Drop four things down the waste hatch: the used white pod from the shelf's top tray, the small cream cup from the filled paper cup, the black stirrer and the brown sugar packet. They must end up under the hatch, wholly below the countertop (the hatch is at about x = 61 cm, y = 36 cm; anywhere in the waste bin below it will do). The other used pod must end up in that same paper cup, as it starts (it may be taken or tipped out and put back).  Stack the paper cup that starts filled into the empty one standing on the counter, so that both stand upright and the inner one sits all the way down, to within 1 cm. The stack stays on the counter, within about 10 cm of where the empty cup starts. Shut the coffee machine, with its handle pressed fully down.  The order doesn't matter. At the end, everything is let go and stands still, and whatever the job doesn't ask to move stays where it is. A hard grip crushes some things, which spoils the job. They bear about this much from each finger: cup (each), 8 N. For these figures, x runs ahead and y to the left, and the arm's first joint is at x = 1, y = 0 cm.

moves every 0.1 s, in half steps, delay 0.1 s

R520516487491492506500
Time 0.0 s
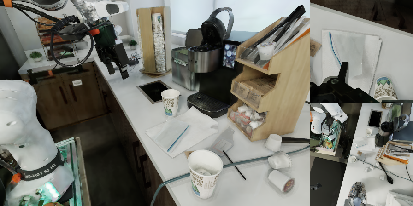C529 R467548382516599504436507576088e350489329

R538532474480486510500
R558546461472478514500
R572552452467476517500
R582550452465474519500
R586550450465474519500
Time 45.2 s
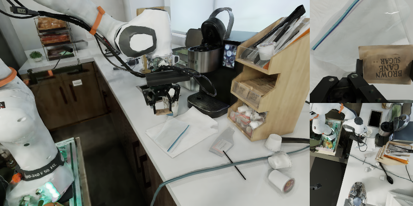C529 R498589395499600498402499482057e401471350

R441474581
R441474581
R441474583
R446476587
R449478592504502501490
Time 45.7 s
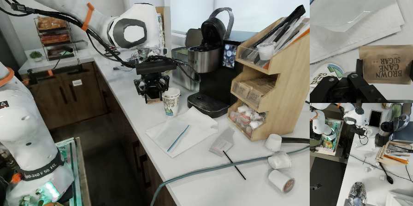C529 R489585410501600497402500481057e399470351

R457482596506504502490
R463486598506504502490
R471494601505504504490
R477502603
R484512606
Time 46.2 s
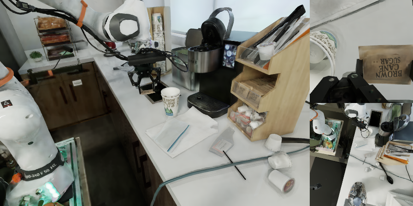C529 R483582425502600499402502481057e399471354

R492518610
R499524610
R503528611
R512534610
R516538611505502504490
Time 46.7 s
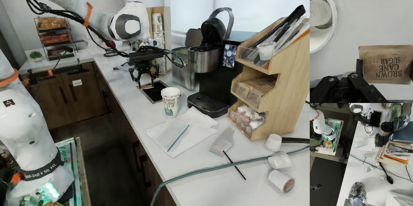C529 R482584442501600498402501481057e406472363

R522542610505502504490
R524544609505502504490
R529548610506504502490
R532550610506504502490
R533550608506502502490
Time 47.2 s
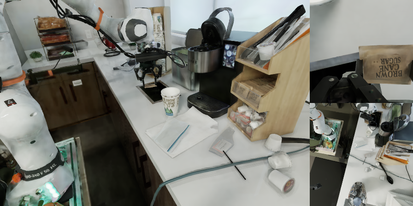C529 R486591457500600497402500482057e416476375

R534550610506502502490
R534550610506502502490
R534550610
R532548603
R528544592
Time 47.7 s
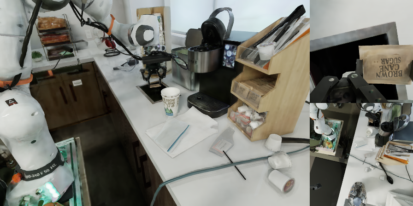C529 R492598473500600498402500482057e425484387

R522538580
R515528557
R511522549
R508518542
R506516538
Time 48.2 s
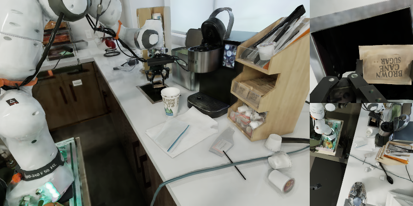C529 R496602482500600499402500482057e430490394

R503516535
R503518532
R503518530
R503516530
R501516528
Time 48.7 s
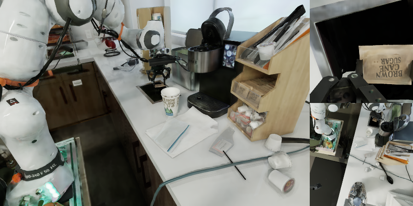C529 R497604486500600499402500482057e431493397

R500514523
R498512519
R497510513500502500523
R494508511500502500523
R496506509500500500523
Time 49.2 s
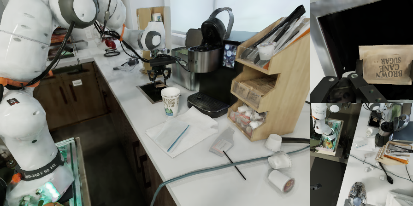C529 R498605488500600499402500482065e432495398

R494506508502500501515
R495506506502500501506
R496506505
R499504504
hold
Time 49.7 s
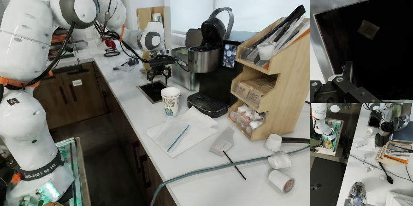C529 R497606489500600499402500482081e432495399

hold
hold
hold
hold
hold
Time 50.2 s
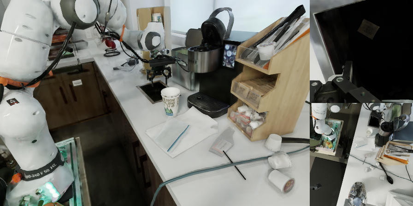C529 R497606489500600500402500482081e433496399

hold
hold
hold
R494488475500500500460
R486476449500498500460
R480462424500498500460
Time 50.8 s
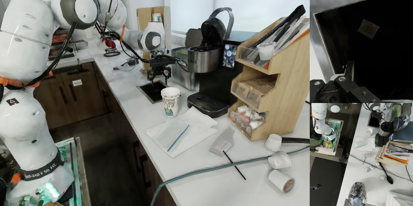C529 R497606488499600500401499483068e432494397

R470452404500496500463
R463444394501494498472
R457442389501492498481
R454444386503492500490
R454446386502492501500
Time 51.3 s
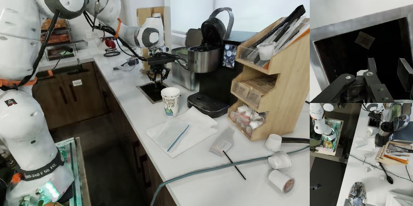C529 R495598474500600499402500483030e427486389

R454448386502492501500
R454450389502492501500
R453450391504494501500
R453450391504494501500
R454450392504494501500
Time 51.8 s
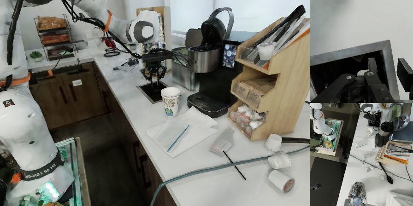C529 R491590458501600498402500480030e418477376

R457452392504494501500
R461454390505494504500
R466458386505494504500
R473462384504494505500
R476466383504494505500
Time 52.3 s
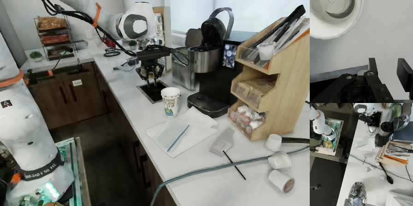C529 R489583441502600498402502479030e409472365

R483470384504494505500
R489476386504494505500
R500484389504494505500
R507490392504494505500
R518496398504496505500
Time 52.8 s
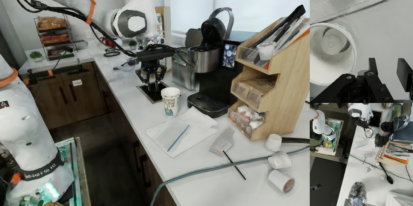C529 R492580423502600499403501478030e403471357

R524502403502496504500
R532508409502496504500
R538512414502494504500
R548516418502494501500
R554522423502494501500
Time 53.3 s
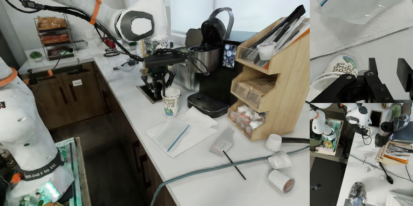C529 R499581407500600499402500478030e403471354

R563528427
R568530431
R572530432
R574528433
R575528434
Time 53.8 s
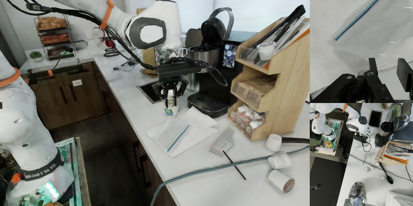C529 R510586394500600499403500478030e409471355

R575528434
R577528436
R576528437
R576528440
R576528440
